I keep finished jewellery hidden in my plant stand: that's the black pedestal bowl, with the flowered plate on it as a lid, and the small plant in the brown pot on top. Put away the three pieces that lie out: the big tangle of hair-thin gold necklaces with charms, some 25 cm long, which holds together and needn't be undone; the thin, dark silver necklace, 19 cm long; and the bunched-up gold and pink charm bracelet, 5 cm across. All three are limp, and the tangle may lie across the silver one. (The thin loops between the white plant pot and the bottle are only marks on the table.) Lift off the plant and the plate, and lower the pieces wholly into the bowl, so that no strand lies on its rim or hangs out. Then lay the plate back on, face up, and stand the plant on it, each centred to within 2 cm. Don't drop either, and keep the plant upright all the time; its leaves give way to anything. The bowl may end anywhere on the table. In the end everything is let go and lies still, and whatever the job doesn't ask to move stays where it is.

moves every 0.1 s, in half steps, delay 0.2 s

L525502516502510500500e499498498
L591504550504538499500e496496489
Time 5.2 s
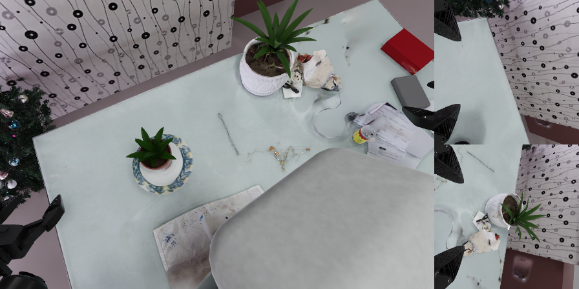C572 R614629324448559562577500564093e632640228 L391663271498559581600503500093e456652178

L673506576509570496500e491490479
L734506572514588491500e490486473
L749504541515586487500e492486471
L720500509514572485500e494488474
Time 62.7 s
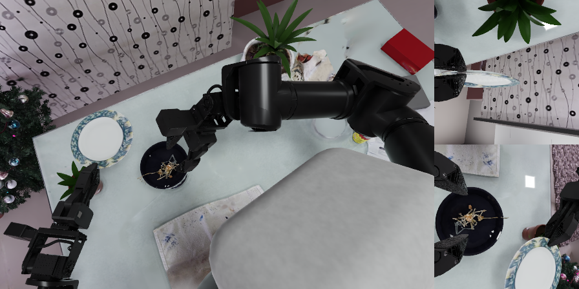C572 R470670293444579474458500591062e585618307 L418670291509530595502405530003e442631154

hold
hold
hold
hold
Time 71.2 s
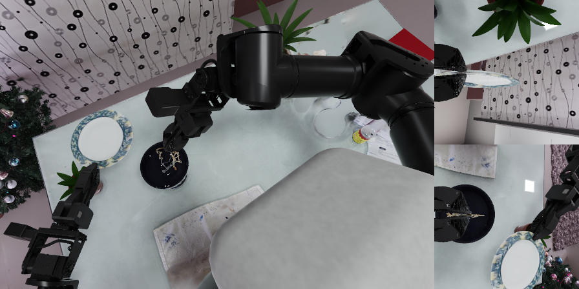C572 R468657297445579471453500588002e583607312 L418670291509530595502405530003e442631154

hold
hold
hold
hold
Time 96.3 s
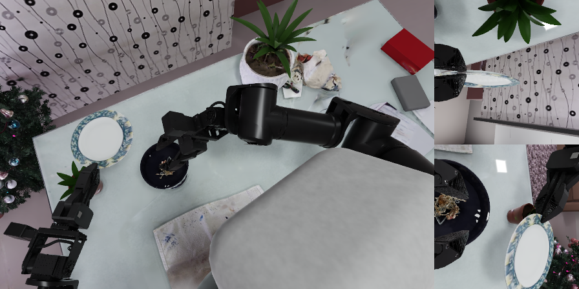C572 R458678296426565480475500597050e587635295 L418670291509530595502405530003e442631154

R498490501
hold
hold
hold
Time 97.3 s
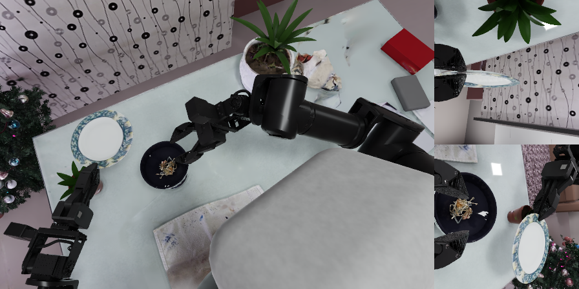C572 R479670302424561479475503597050e604634291 L418670291509530595502405530003e442631154

R604480504507498496500e582474466
R543494502e534488486
R511502498
hold
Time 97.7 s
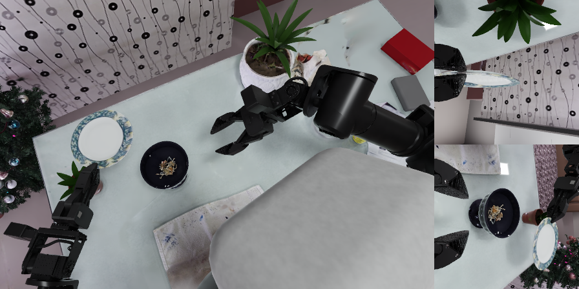C572 R500665304425564481475499597050e623631284 L418670291509530595502405530003e442631154

hold
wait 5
L549510483500510502498e520500486
L659528445501530502498e557496460
L740534409500546498498e588486441
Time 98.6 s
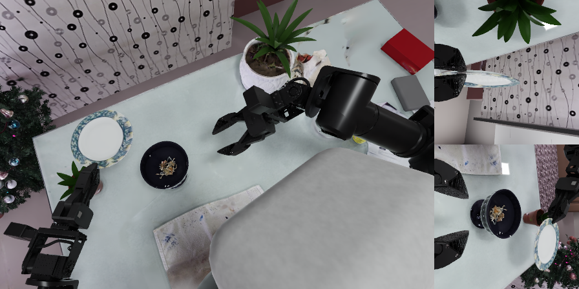C572 R501665304426564481474499597050e624631283 L421670290511530595504405530003e445630152

L705524415498538493498e578484449
L590504460499514496498e539490474
L519498490
hold
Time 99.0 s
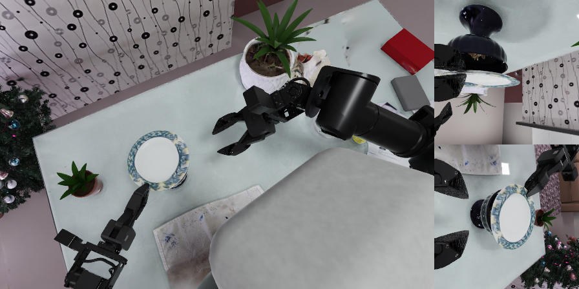C572 R501665304426564481474499597050e624631283 L457675276533530589510405528003e456629145

hold
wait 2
L500510500
L500522500
L500526500
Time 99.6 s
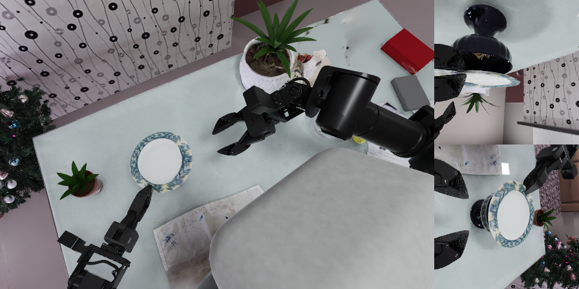C572 R501665304426564481474499597050e624631283 L457675276533530590510405528003e457629144

L501522502
L501514502
L502512500
L500510498500502500536
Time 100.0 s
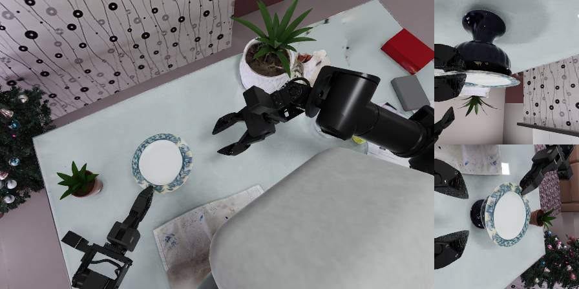C572 R501665304426564481474499597050e624631283 L457679276533529590510404528003e457630145

L500508498498502500536
L500504498498500501530
L500506498498500501513
L499506498
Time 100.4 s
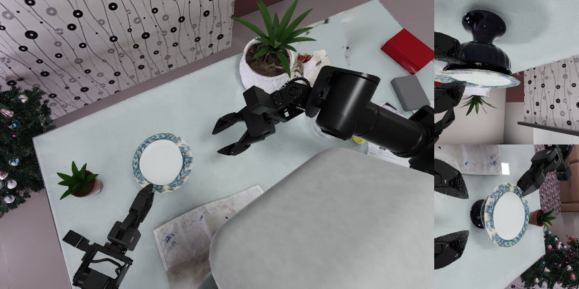C572 R501665304426564481474499597050e624631283 L457679276533529590510404527034e456630146

L499508498
L496502489500500500512
L494496480500500500511
L492498482498500501509
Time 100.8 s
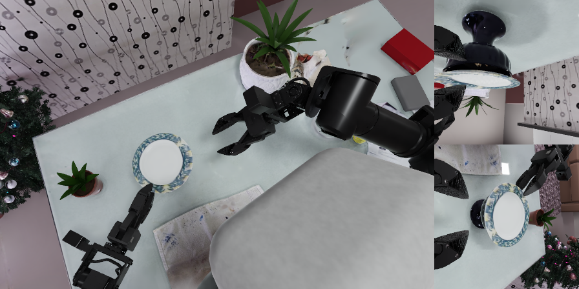C572 R501665304426564481474499597050e624631283 L457679276533529590510404527040e457630145

L494496484500500500520
L495496485500500500518
L494498482498500500513
L494496484500500500505
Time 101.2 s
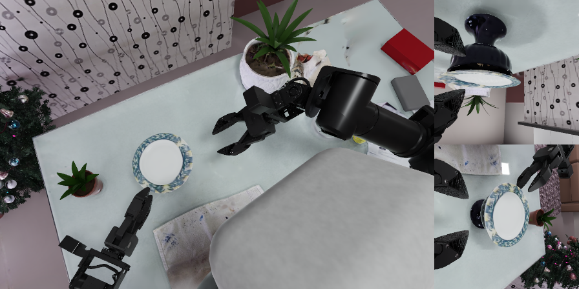C572 R501665304426564481474499597050e624631283 L455679272533529590510404528060e457628143

L495496486
L494492482500500502517
L493486478500500500517
L492488482500500500513
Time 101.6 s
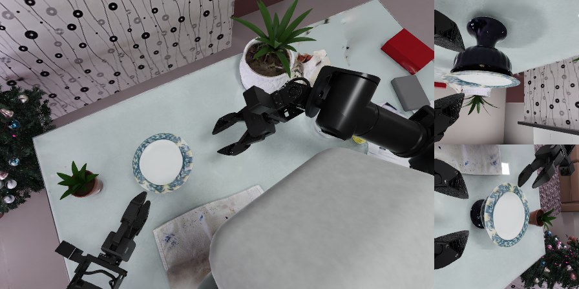C572 R501665304426564481474499597050e624631283 L454677269533529590510404528067e457625142

L492490484498500500517
L494486482500500500514
L497492487500500502510
L499498496500498500505
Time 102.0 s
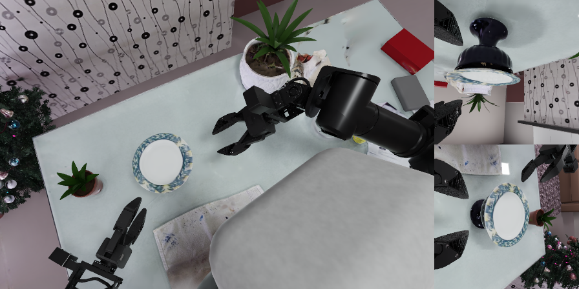C572 R501665304426564481474499597050e624631283 L453675266533529590510404527088e457623140

hold
hold
hold
hold
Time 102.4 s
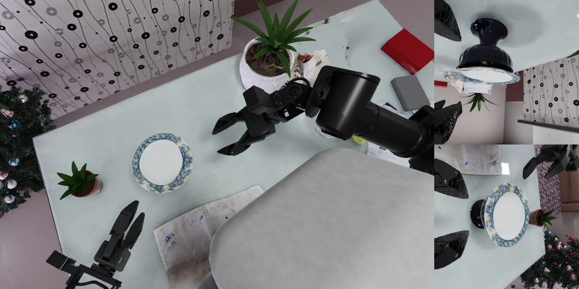C572 R501665304426564481474499597050e624631283 L453674265533529590510404527092e457622139

L492508500498500501500e496500501
L472524504498496508500e489502504
L444546509498492518500e479504509
L420564510496490526500e470506513
L397572510496490534500e462508520
L378574510498490543500e455508524
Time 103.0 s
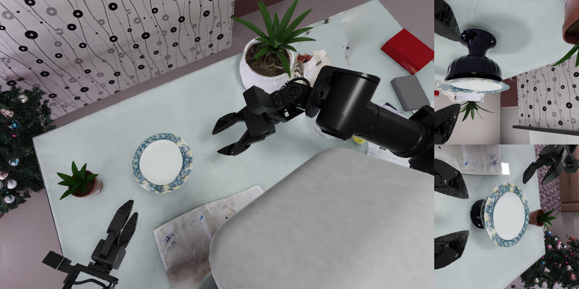C572 R501665304426564481474499597050e624631283 L442683266524534591519407530092e454623141

L370568510501494549500e450508529
L369556508503500558500e447506533
L373540509506508563500e444504536
L385522509505516565500e444500538
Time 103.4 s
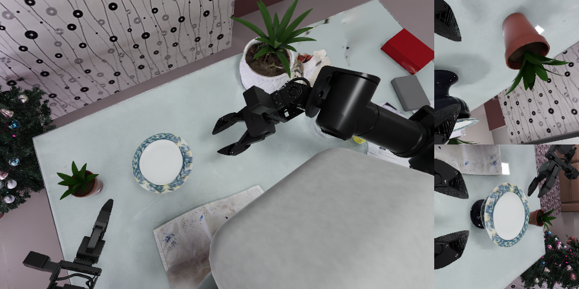C572 R501665304426564481474499597050e624631283 L415696268506539592551420531092e445624146

L403508512505524567500e446496538
L425496513507532567500e448494539
L448492512504538563500e452492538
L468492507501540558500e455490534
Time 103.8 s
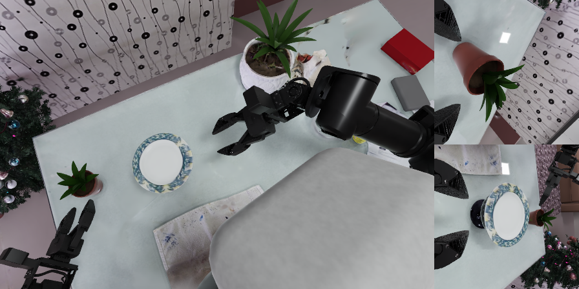C572 R501665304426564481474499597050e624631283 L395698270503536593587453516092e435623153

L483492502500542551500e460488531
L497498495498540543500e466488529
L499502494498534533500e472490524
L502502492498526524500e479492520
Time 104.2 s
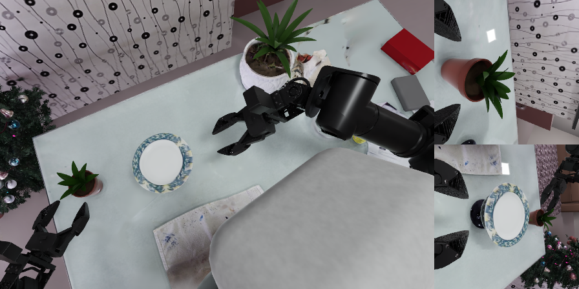C572 R501665304426564481474499597050e624631283 L392697271516539590599489487092e427621159

L499504494497516514500e487494511
L500502498499506506500e495498505
hold
hold
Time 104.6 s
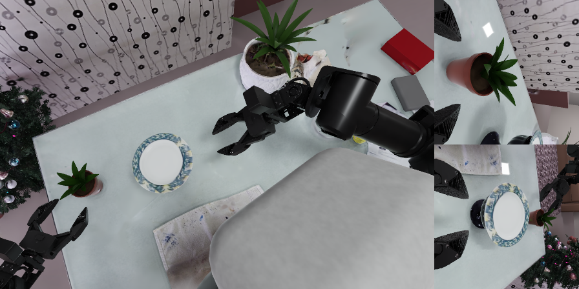C572 R501665304426564481474499597050e624631283 L392697269523542588597500475092e424620162

hold
hold
L504506509
L506510520
L503508521
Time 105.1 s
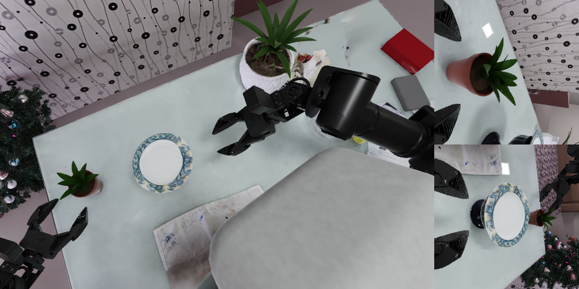C572 R501665304426564481474499597050e624631283 L393698270523543588597500474092e424620162

L505510522
L507512524
L508512527
L506512526
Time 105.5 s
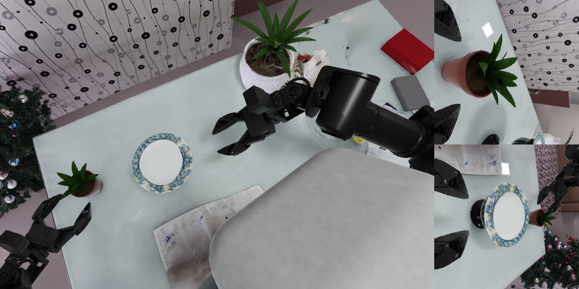C572 R501665304426564481474499597050e624631283 L394700274523543587597500474092e424623165

L504508519
L504508519
L505512522
L508512527
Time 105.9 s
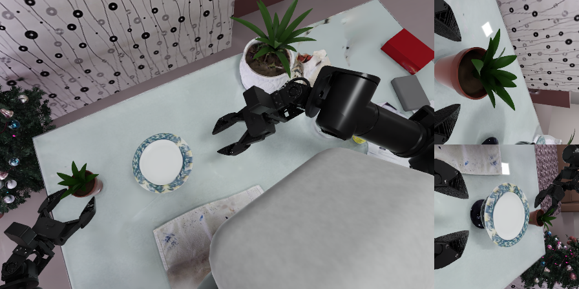C572 R501665304426564481474499597050e624631283 L395702279523543587597500474092e424625168

L506512528
L504508519
L504508519
L505512522
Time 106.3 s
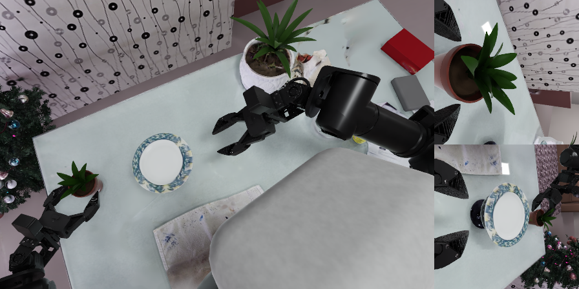C572 R501665304426564481474499597050e624631283 L397704283523542588597500474092e424628171

L505510522
L504504511500500500460
L499500504500500500460
L500500502500500500460
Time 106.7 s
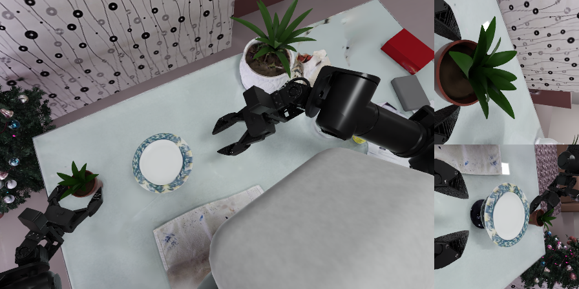C572 R501665304426564481474499597050e624631283 L398706286523543587597500474089e425630173

L500500500500500500460
L498500500500500500460
L498500500500500500460
L500488500
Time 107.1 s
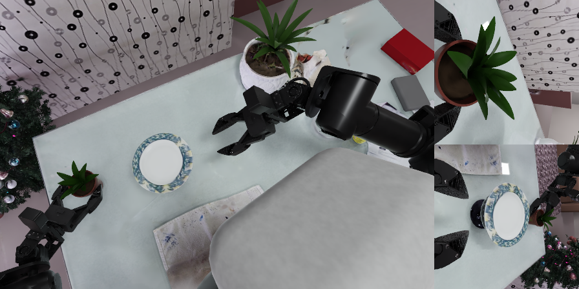C572 R501665304426564481474499597050e624631283 L398706287523543587597500474079e425630173

L500478500
L498466501
L497462503
L497464503
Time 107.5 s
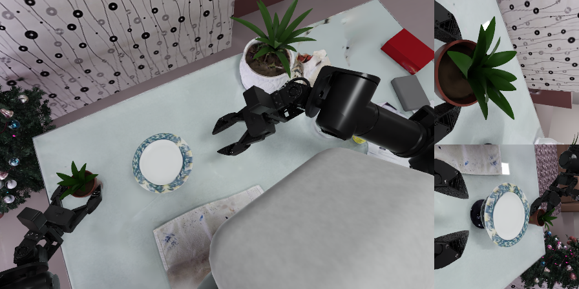C572 R501665304426564481474499597050e624631283 L398703286523543587597500474079e424628171

L499464504
L499464504
L499468504
L498470501
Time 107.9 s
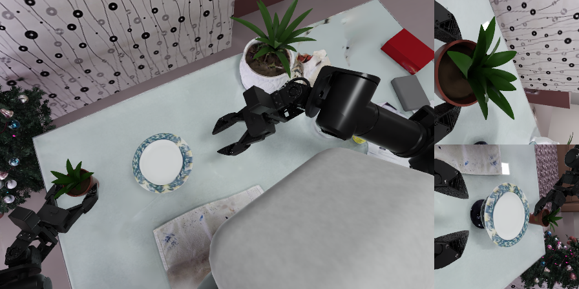C572 R501665304426564481474499597050e624631283 L398697286523543587597500474079e422623169

L498468501
L499464504
L499462504
L499462504
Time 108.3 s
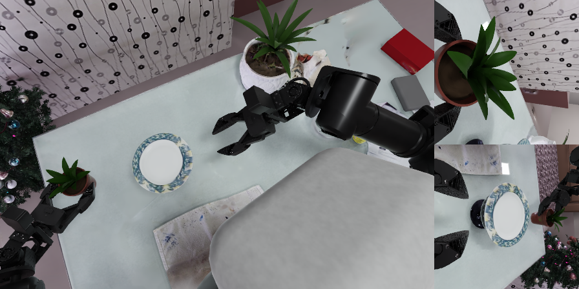C572 R501665304426564481474499597050e624631283 L398692286523543587597500474079e420619167

L499464504
L500466502
L500466502
L497464503
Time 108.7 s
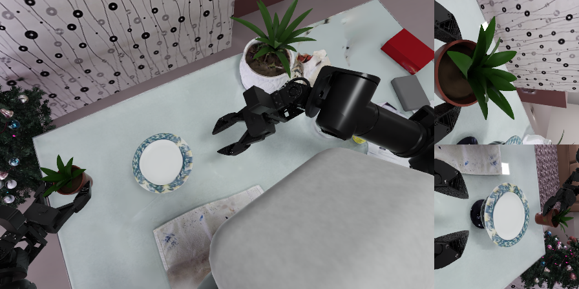C572 R501665304426564481474499597050e624631283 L398686286523543587597500474079e419615164

L499462504
L499462504
L499462504
L499468504
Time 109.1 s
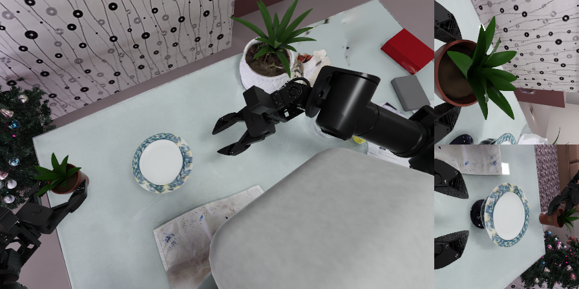C572 R501665304426564481474499597050e624631283 L398680286523543587597500474079e419611162

L499470504
L499468504
L499476504
L500486502
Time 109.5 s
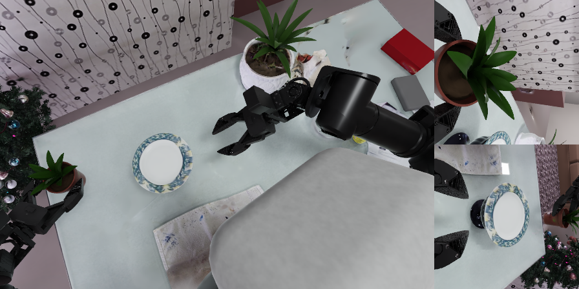C572 R501665304426564481474499597050e624631283 L397675286523543587597500474079e419609161

L500494500
L501494502
L501494502
L500494502
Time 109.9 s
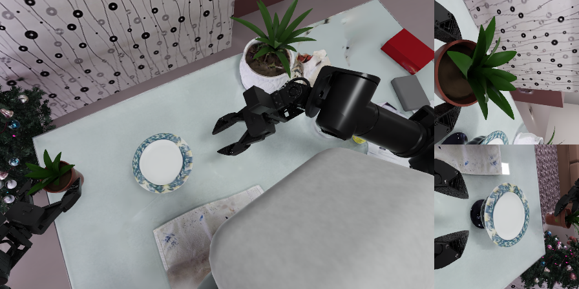C572 R501665304426564481474499597050e624631283 L398674286523543587597500474079e419609160

L500496502
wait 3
L520494513500504498490e499502504
L573482538501514494490e495508513
L645462565502528492490e488512526
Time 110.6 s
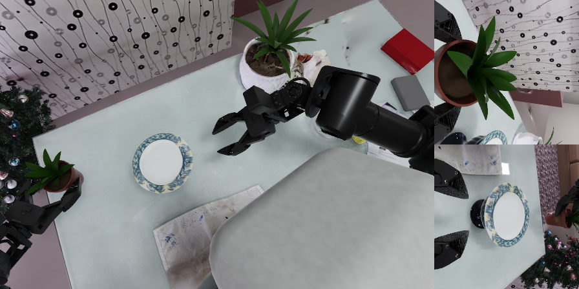C572 R501665304426564481474499597050e624631283 L398673287524543587596500474079e418609162

L700440576501542494490e483514537
L727426565502550499490e481514545
L727420538503550503490e481512545
L703430509503546505490e482506541
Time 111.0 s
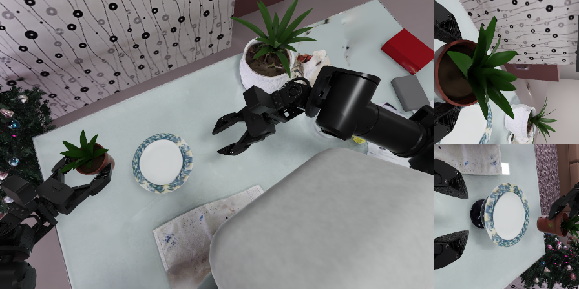C572 R501665304426564481474499597050e624631283 L434664300547541578587496450079e416611167

L658444493502536507490e486502534
L595468490502522507490e491500520
L538486495503510505490e496500509
L506500499
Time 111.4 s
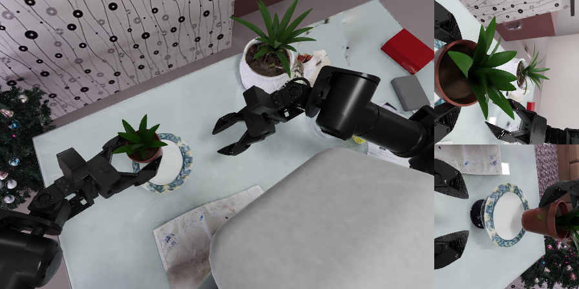C572 R501665304426564481474499597050e624631283 L466653300564542565572499430079e413613173

hold
hold
hold
hold
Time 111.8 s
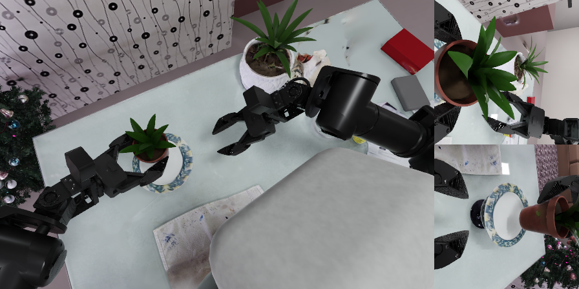C572 R501665304426564481474499597050e624631283 L467652300564542564571500430079e413613174

L498514500
L498526500
L500526498
L502524499
L502526500
L500530500
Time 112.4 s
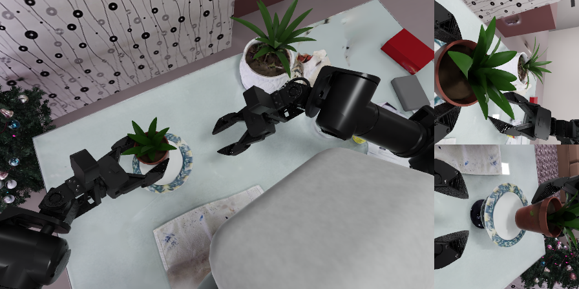C572 R501665304426564481474499597050e624631283 L467657300564543564571501429079e414614174

L500530500
L502520500
L502520500
L500524500
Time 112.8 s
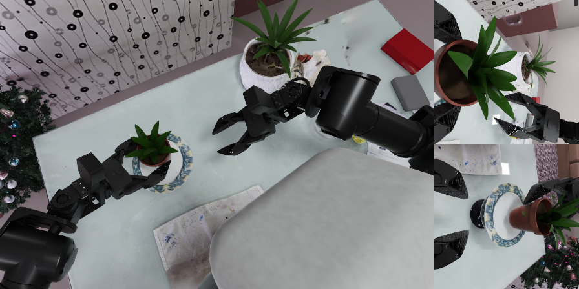C572 R501665304426564481474499597050e624631283 L467663299564543564571500429079e415616174

L500530500
L502528500
L502522500
L502516500
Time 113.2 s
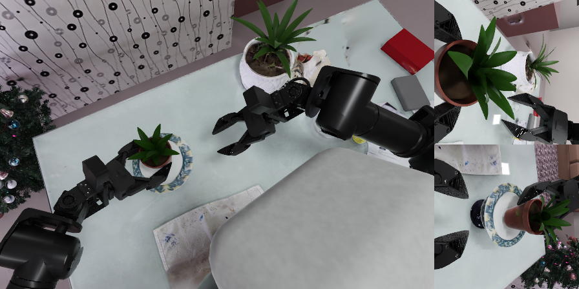C572 R501665304426564481474499597050e624631283 L467668300563543564571501429079e416619175

L502508500500500498515
L500502500500500498515
L500502500498500500513
L500504498498500500507
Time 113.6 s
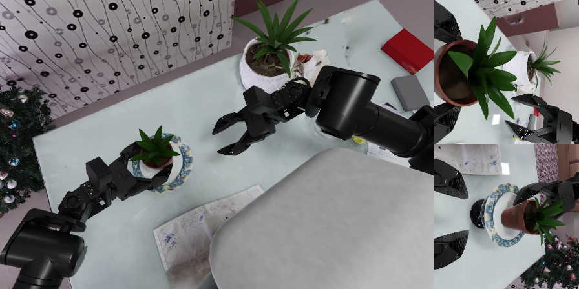C572 R501665304426564481474499597050e624631283 L467670300564542564571500429085e416620175

hold
L500504498
L492496492
L485488484
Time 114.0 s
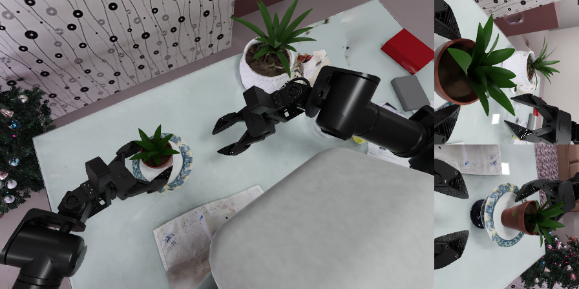C572 R501665304426564481474499597050e624631283 L467670300564542564571500429092e416619175

L487488487
L487488487
L485484484
L481482483
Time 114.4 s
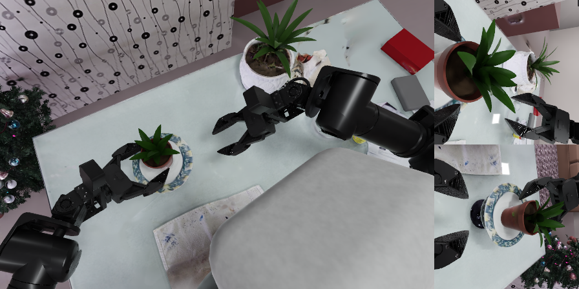C572 R501665304426564481474499597050e624631283 L464668297564542564571500429092e416617172

L482482481
L482482481
L481482483
L483484486
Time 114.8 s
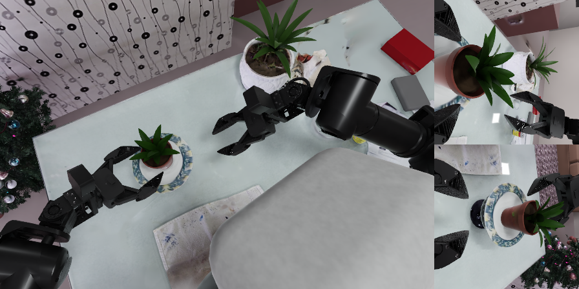C572 R501665304426564481474499597050e624631283 L461664293564543564571500429092e416613169

L483484484
L481482483
L481482483
L481482483
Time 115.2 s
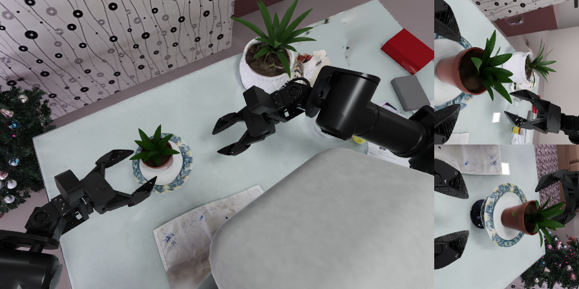C572 R501665304426564481474499597050e624631283 L458661290564543564570500429092e417612165

L481482483
L481482483
L481484483
L481484483
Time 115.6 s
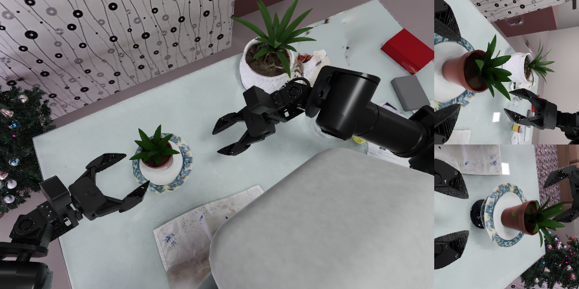C572 R501665304426564481474499597050e624631283 L454657287564543564570500429092e419611161

L481482485
L486486489
L493492494
hold
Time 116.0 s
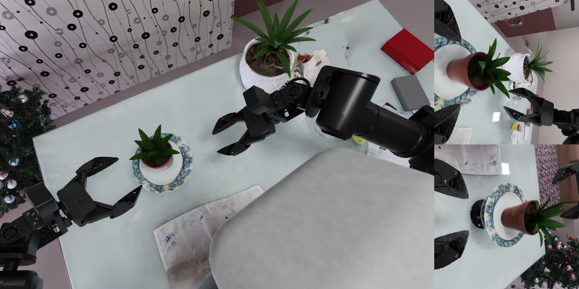C572 R501665304426564481474499597050e624631283 L451654284564543564571500429092e421611159

hold
hold
hold
hold
